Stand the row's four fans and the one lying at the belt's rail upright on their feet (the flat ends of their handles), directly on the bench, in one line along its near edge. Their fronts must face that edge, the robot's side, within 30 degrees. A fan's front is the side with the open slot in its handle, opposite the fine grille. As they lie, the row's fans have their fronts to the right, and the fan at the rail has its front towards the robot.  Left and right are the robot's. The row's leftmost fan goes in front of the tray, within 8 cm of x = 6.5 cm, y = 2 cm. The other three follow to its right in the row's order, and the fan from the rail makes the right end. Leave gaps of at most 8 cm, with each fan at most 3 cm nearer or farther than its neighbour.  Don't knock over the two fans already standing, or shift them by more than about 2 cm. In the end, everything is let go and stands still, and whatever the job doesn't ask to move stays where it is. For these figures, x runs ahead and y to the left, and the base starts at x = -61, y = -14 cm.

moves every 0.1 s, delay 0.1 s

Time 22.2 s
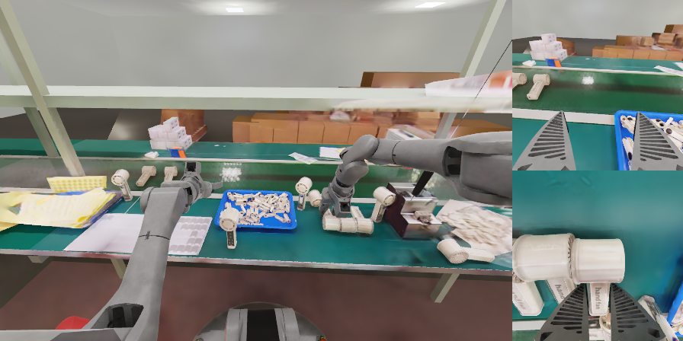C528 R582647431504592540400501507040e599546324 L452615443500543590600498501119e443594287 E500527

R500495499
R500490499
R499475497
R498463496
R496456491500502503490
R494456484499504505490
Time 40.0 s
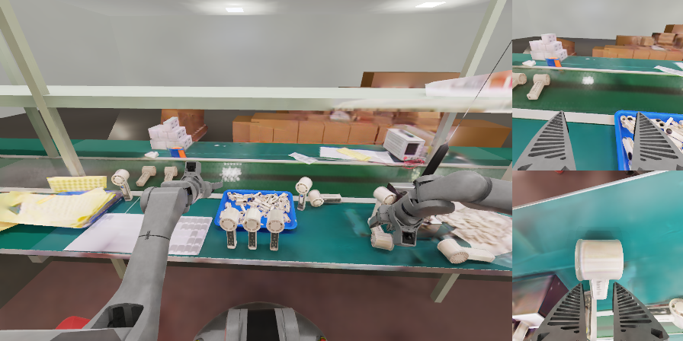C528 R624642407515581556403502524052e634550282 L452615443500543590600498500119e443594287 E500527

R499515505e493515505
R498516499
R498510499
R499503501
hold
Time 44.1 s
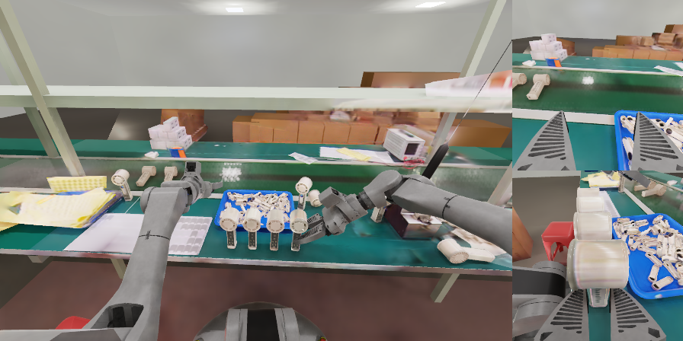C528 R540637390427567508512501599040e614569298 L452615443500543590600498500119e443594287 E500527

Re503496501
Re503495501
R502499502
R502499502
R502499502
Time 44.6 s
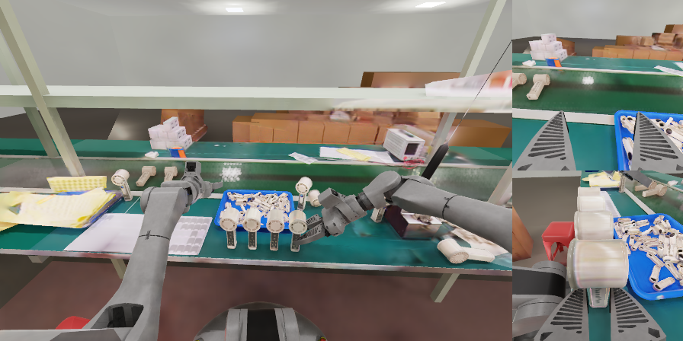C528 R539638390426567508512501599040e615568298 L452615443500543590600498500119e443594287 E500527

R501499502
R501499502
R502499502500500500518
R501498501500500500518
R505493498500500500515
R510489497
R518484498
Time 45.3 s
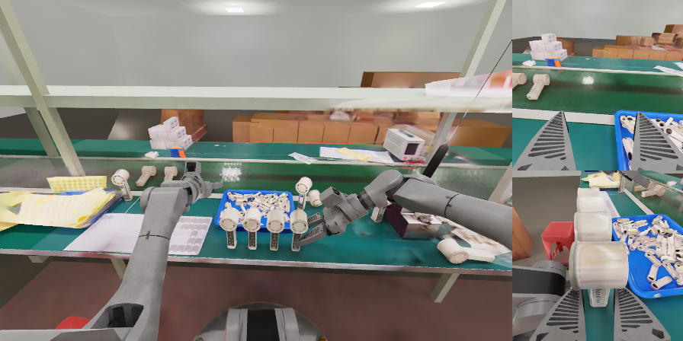C528 R541637390427568508512501599056e616567298 L452615443500543590600498500119e443594287 E500527

R520480499
R527481502501501498500
R532483504502501495500e515480497
R541488510503502487500e516475499
R549491515504503480500
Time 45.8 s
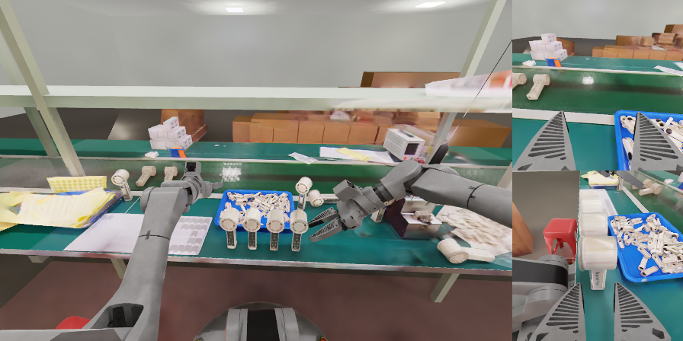C528 R553630389431572509513499599056e622561296 L452615443500543590600498500119e443594287 E500527

R554493518505504475500
R557495517506504472500
R557494518506504471500
R556494518506505470500
R554494516505504471500
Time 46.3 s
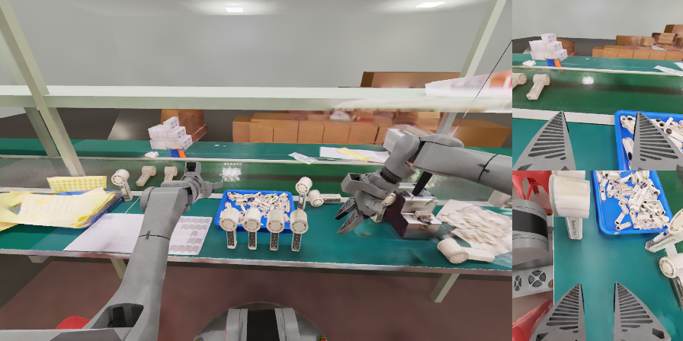C528 R582630398473594521514482597056e626551297 L452615443500543590600498500119e443594287 E500527

R550494516505504472500
R541494514505503477500
R531494512504503481500e495491511
R519497507502502488500e497489509
R508489511503501495500
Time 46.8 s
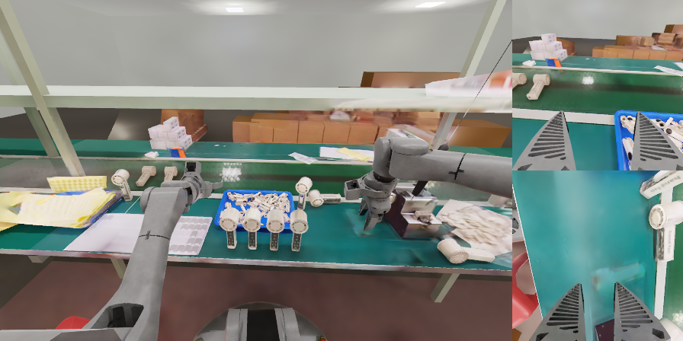C528 R605631403515595528509470595056e624549301 L452615443500543590600498500119e443594287 E500527

R503492508
R501498502
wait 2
B507500504
B512500508
B516499511
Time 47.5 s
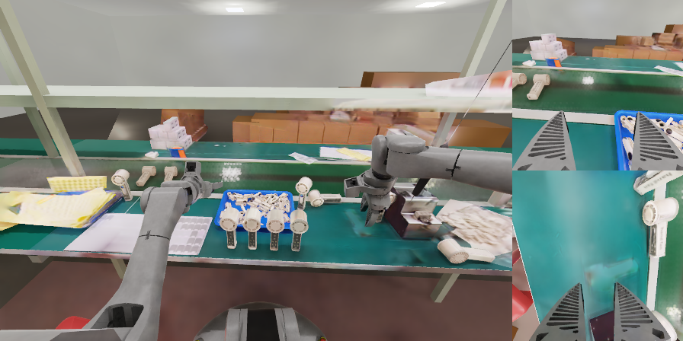C528 R606628405518594530509468594056e624547304 L452615443500543590600498501119e443594287 E500527

B520499513
B521498514
B522498514
B522498514
B522498514
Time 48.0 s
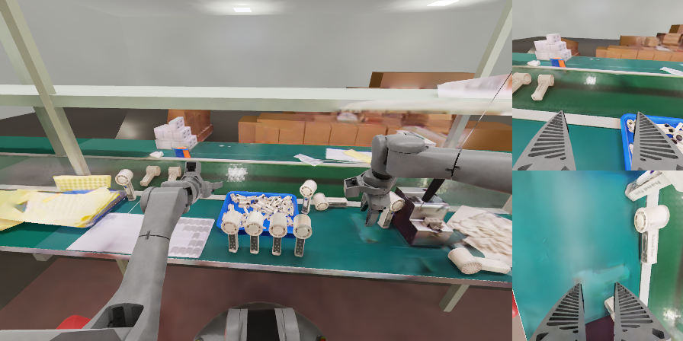C527 R599628401518594530510468594056e617546299 L446615440501543590600498500119e436593284 E500527

B522498513
B523498513
B523498513
B523498514
B523498514
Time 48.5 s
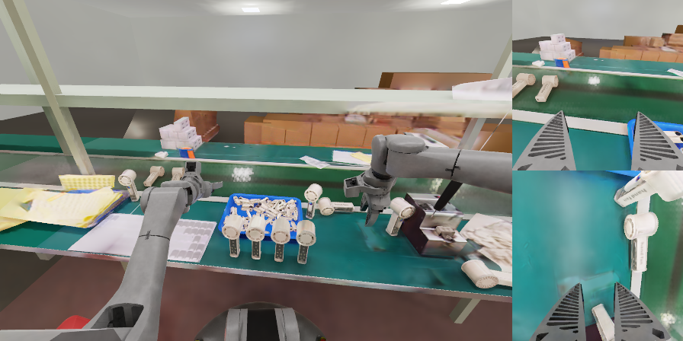C528 R601628402518594530509468594056e620547300 L447615439500543590600498501119e439593283 E500527

B522498514
B522498514
B522498513
B522498513
B523498513
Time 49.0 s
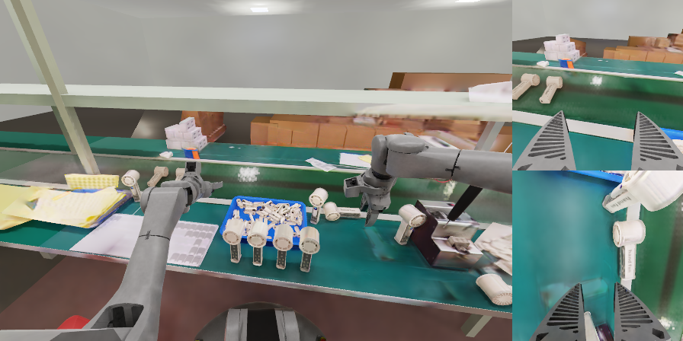C528 R603629402518594530509468594056e622547300 L449616440500543590600498501119e441594283 E500527

B523499514
B523499514
B523499514
B523499513
B522498513
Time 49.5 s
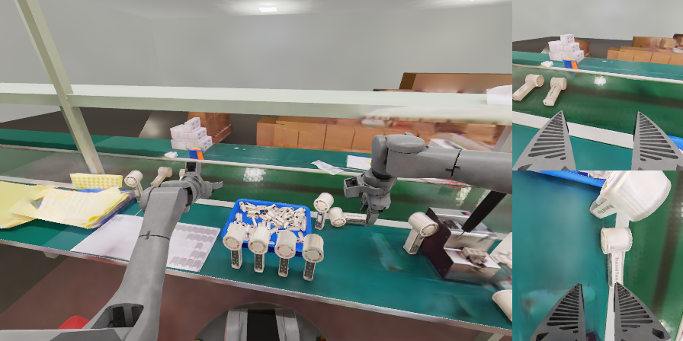C528 R600630394518594530510468594056e617549292 L447617434501543590600498500119e436595277 E500527

B522498514
B522498514
B522498514
B518499509
B513500505
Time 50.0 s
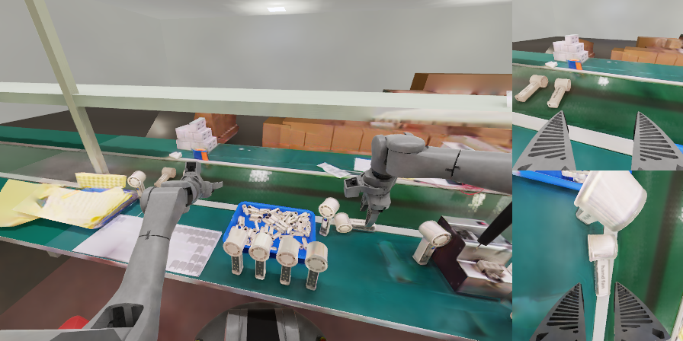C528 R603628400518594530510468594056e621547297 L450615439501543590600498500119e440593282 E500527

B508500503
B505501502
hold
hold
hold
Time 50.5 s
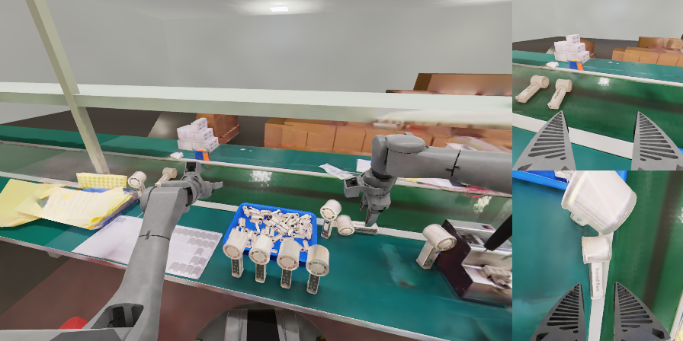C528 R601629396518594530510468594056e618548294 L447616436501543590600498499119e437594280 E500527

hold
R501505501501499500494
R501509501501499500494
R503520501
R504528504500499500500
R504533507
R503536507e492508506
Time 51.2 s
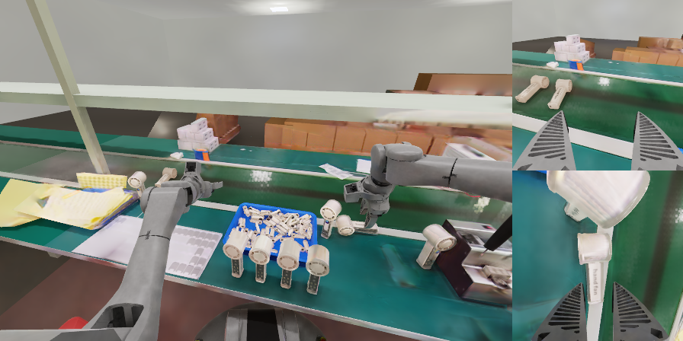C528 R603636399519593533509465593050e617550293 L447616436501543590600498499119e437594280 E500527

R501528504e494505505
R500515506
R499507505
R498507500
R498504499
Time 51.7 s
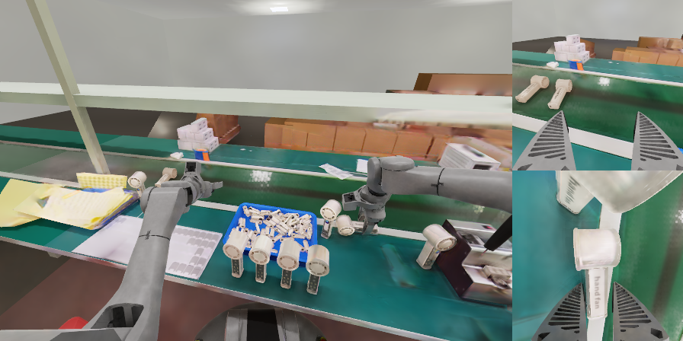C528 R605646402519593532509466594050e614553295 L447616436501543590600498499119e437594280 E500527

R497503499
R497502499
R497502499
R498501499
R498501499
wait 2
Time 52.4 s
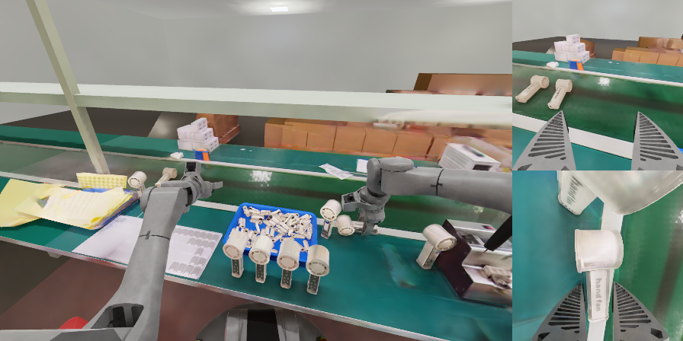C528 R605646402519593532508466594050e614553295 L447616436501543590600498499119e437594280 E500527

hold
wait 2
R500500499500501500475
R500500499500501500475
R500500500500500500487
R500500500500500500488
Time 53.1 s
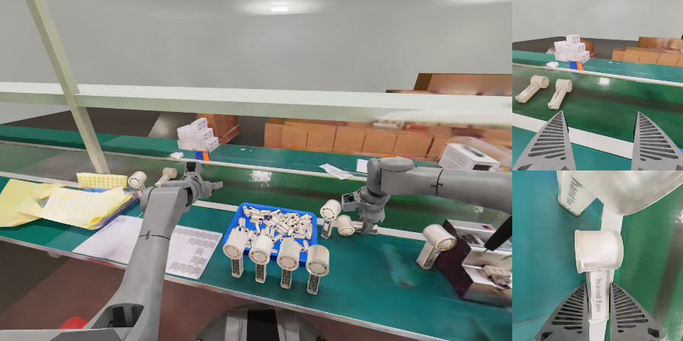C528 R604646401519593532509466594039e614553295 L447616436501543590600498499119e437594280 E500527

R500500500500500500488
R500497500
R501494500
R506485497
R511477495
R515473495
R517472495
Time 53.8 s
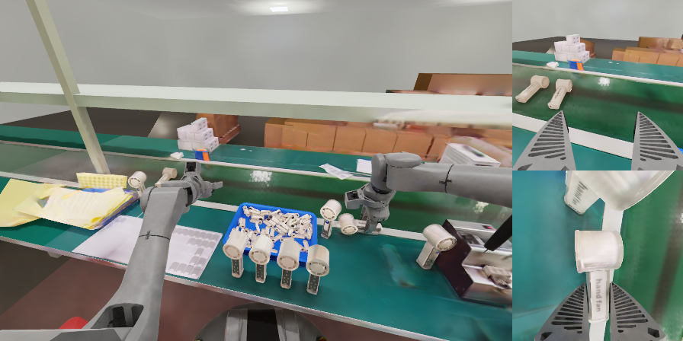C528 R606642399518593531509467594039e617551293 L447616436501543590600498499119e437594280 E500527

R514478497
R511484499
R506491500
R503495502
R501497502
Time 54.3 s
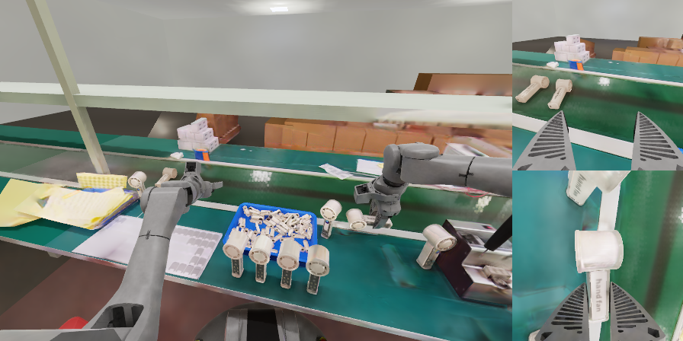C528 R611635397518593531509467594038e620547290 L447616436501543590600498499119e437594280 E500527

R501497502
R501497502
R502497502
R501498502
R500498501
R500499501
hold
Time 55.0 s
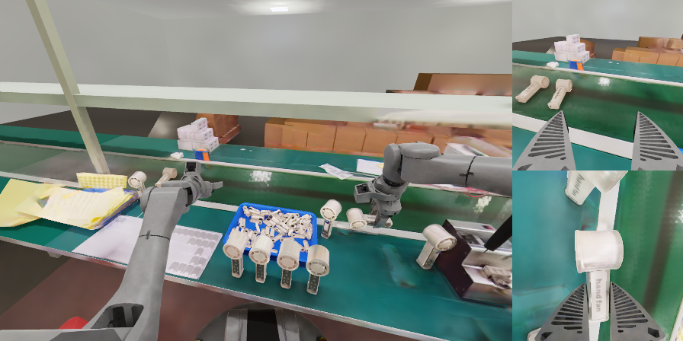C528 R611634397518593532509466594038e620547290 L447616436501543590600498499119e437594279 E500527

B498502500
B493503500
B488504500
B484505500
B481506500
B480506500
B479506500
B479506500
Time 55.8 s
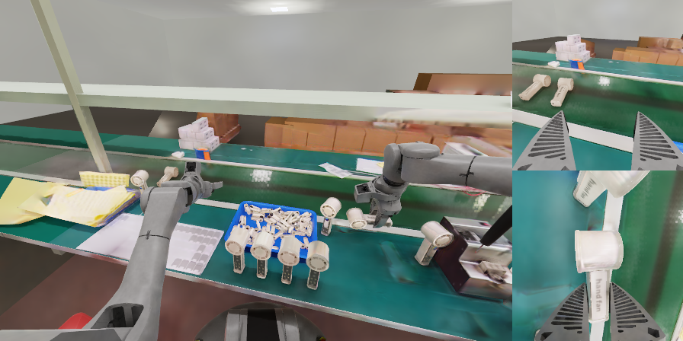C528 R614633399518593532509466594038e623546292 L450615438501543590600498499119e439593281 E500527

B479506500
B479506500
B479506500
B478505499
B478505500
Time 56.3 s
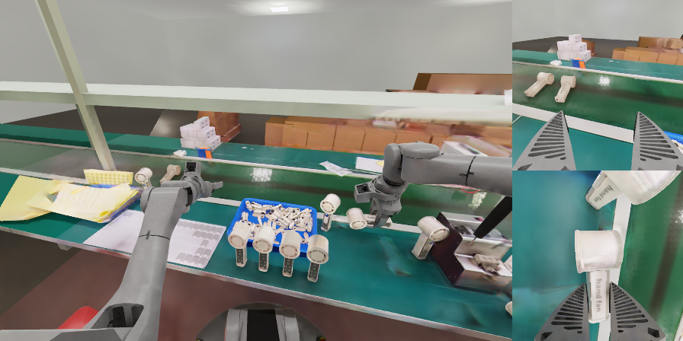C528 R616632398518593532508466594038e626546291 L452614435501543590600498500119e443592279 E500527

B478505500
B478505500
B478505500
B479504500
B479504500
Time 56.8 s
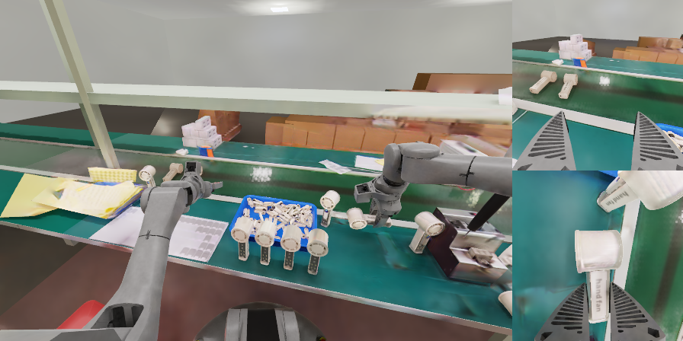C528 R610635401518593532508466594038e620548294 L445617438500543590600498501119e437595281 E500527

B479504500
B478504500
B478504500
B478504499
B478504500
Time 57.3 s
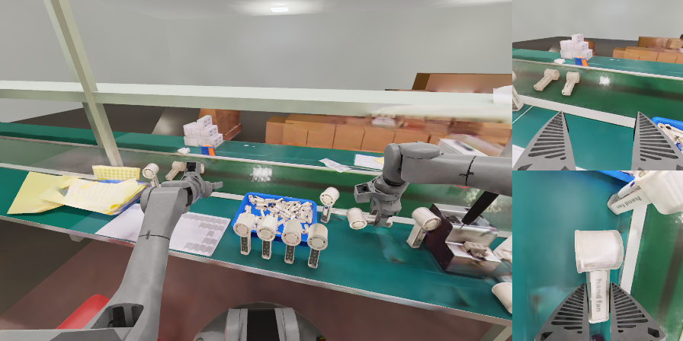C528 R610631402518593532508466594038e620544295 L446613439500543590600498500119e437591282 E500527

B478504500
B478504500
B478504500
B478503500
B478503500
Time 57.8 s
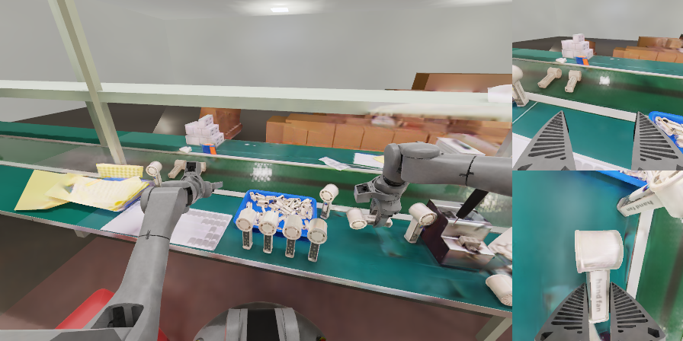C528 R612635400518593532508466594038e622548293 L448617438501543590600498500119e439595281 E500527

B478503500
B478504500
B478504500
B478504500
B478504500
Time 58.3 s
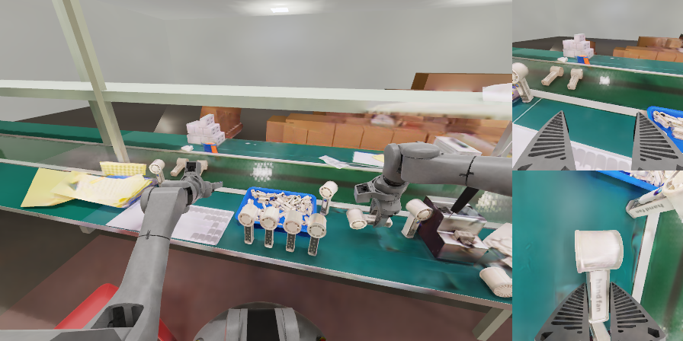C529 R612636398519593531510466594038e620549291 L449617439502543590600498498119e436596283 E500527

B478504500
B478504500
B478503500
B483502500
B488501500
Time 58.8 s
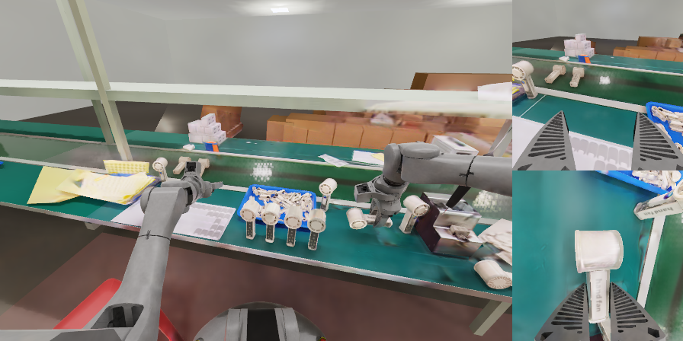C528 R612635399519593532509466594038e621549292 L449617438502543590600498499119e437595282 E500527

B492500500
hold
hold
hold
hold
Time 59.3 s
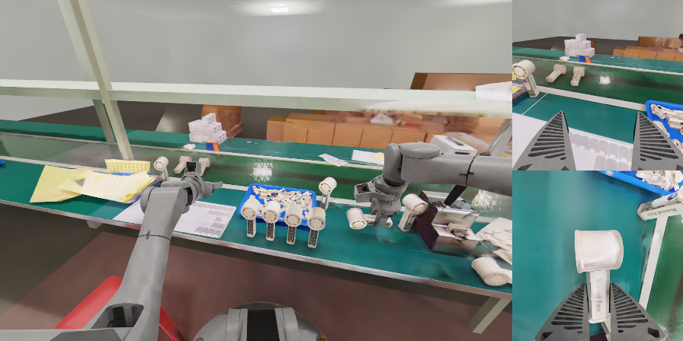C527 R612633402518593532509466594038e622546295 L448615441501543590600498499119e438593284 E500527

hold
R500500500500500502490
hold
R499501498501501508490
R495501497502501515490
R491500494503502522490
R483501490504503528490
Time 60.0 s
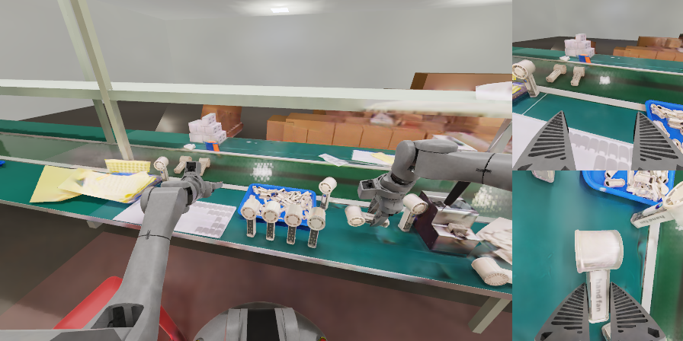C527 R608632402503594534515466593038e624545290 L448615441501543590600498499119e438593284 E500527

R475500486505503532490
R471499482505503533490
R468498481505503534490
R467497482505503534490
R466498482504503534490
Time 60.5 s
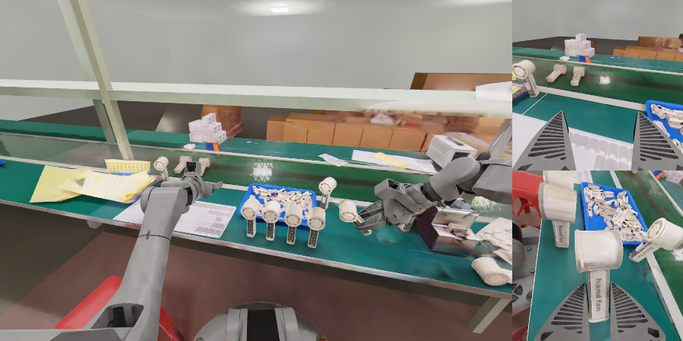C527 R591629396452577542537474589038e630546277 L448615441501543590600498499119e438593284 E500527

R465502481504503533490
R464503482504503532490
R465505481504502531490
R474511485503501524490
R482517488502501518490
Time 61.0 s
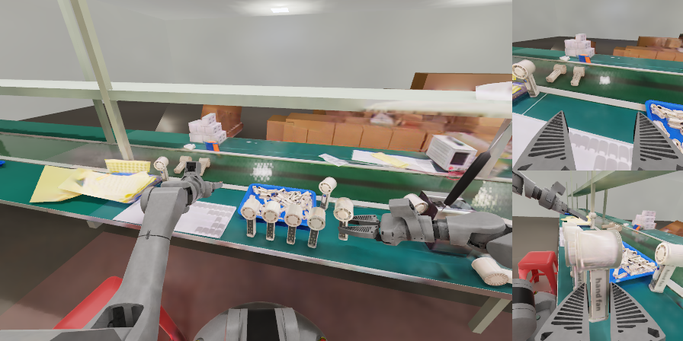C527 R574626389421536550551493586038e627558272 L448615441501543590600498499119e438593284 E500527

R490517493501501511490e478536503
R495518496500500506490e481528503
R499518496
R499515498
R500508500
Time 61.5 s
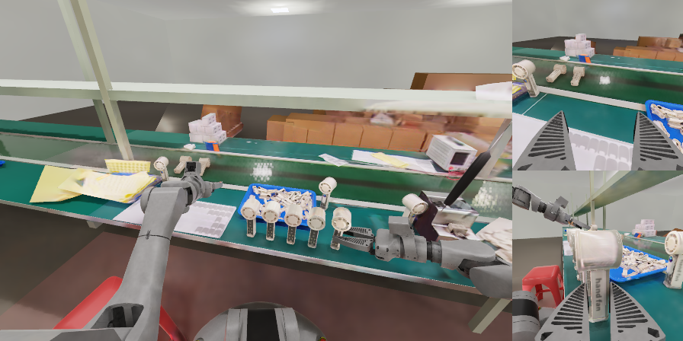C527 R571634387417524550552500586038e618572275 L448615441501543590600498499119e438593284 E500527

R500505500
hold
hold
hold
hold
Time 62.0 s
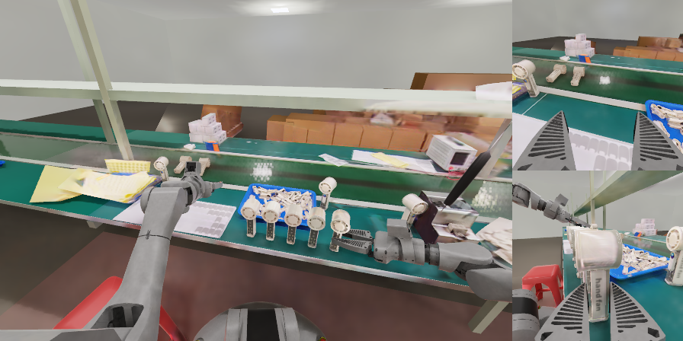C527 R570636387417524550552500586038e616574276 L448615441501543590600498499119e438593284 E500527

hold
hold
hold
R500502500
R500504500
R500503499500500500520
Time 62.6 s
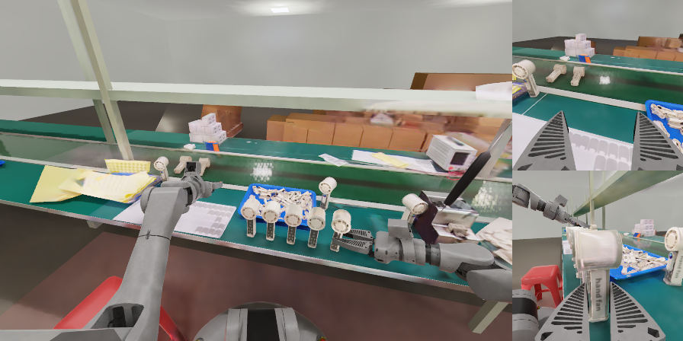C527 R571636387417524551552500585038e616574276 L448615441501543590600498499119e438593284 E500527

R500501499500500500520
R505498496500500500515
R511497493
R518493489
R521489488
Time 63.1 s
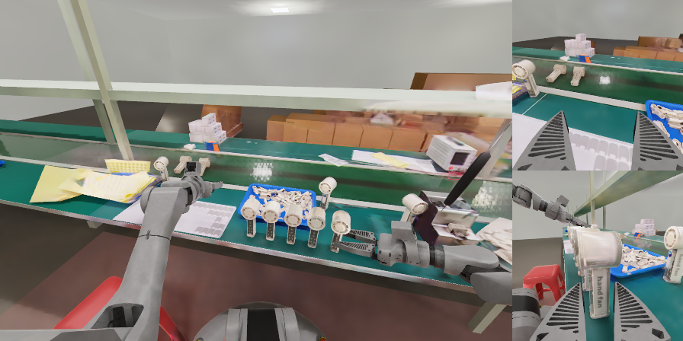C527 R573636385417524550552501586055e616574275 L448615441501543590600498499119e438593284 E500527

R522484488
R522481488
R516484492
R510489496
R505494499
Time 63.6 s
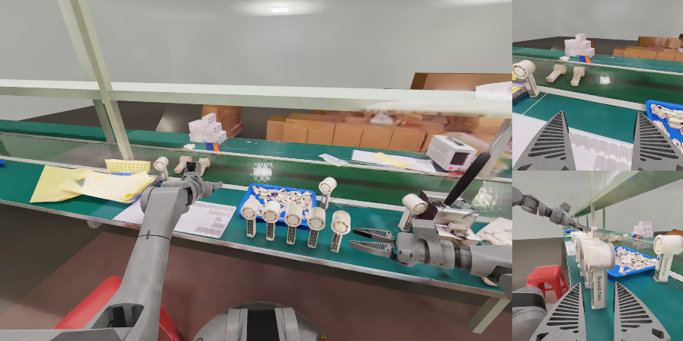C527 R582629379417524550552500586055e622569270 L448615441501543590600498499119e438593284 E500527

R503497501
hold
R501499501
R501499501
hold
hold
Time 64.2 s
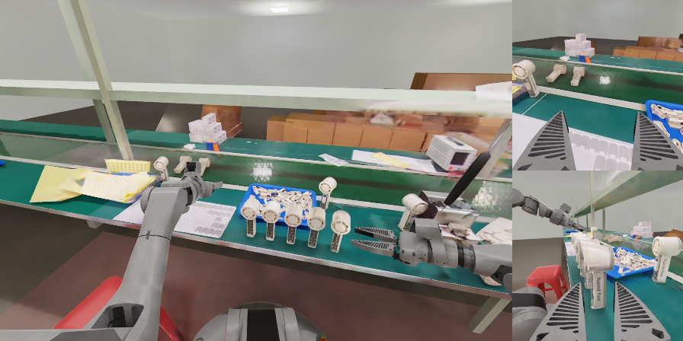C527 R583628379417524550552500585055e623568270 L448615441501543590600498499119e438593284 E500527

hold
hold
hold
hold
hold
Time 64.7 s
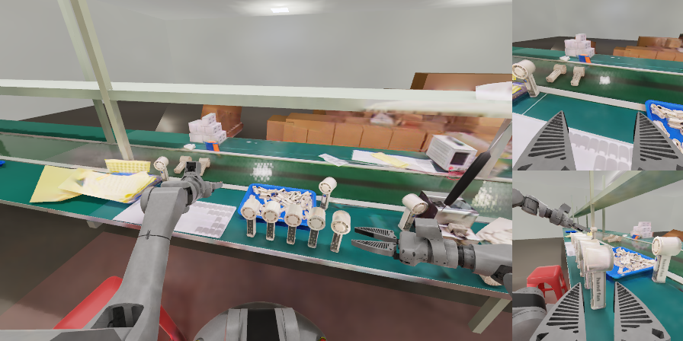C527 R583628379417524551552500585055e623568270 L448615441501543590600498499119e438593284 E500527

hold
hold
hold
hold
hold
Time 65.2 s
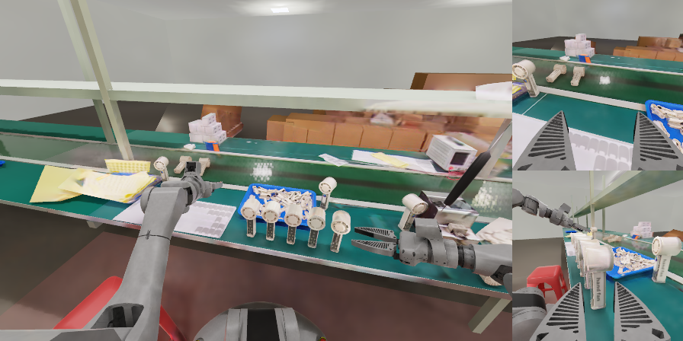C527 R583628379417524551552500585055e623568270 L448615441501543590600498499119e438593284 E500527

done
